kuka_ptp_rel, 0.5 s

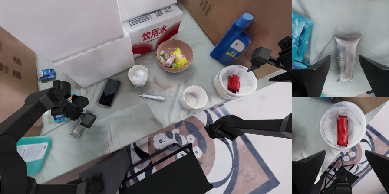R joints -53 83 83 -86 0 0, 154 -506 205, 5 -6 -100, -79 -62 -1, 85. L joints -5 111 72 -59 -5 40, 309 300 20, -13 10 -99, -71 -71 2, 59. Camera 117 20 594, 30 -12 -95, -37 -93 0

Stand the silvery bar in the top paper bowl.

R: GRIP(86.0)
L: PTP_REL {A1 0.01, A2 0.31, A3 0.33, A4 -0.04, A5 -0.07, A6 -0.29}
L: GRIP(48.1)
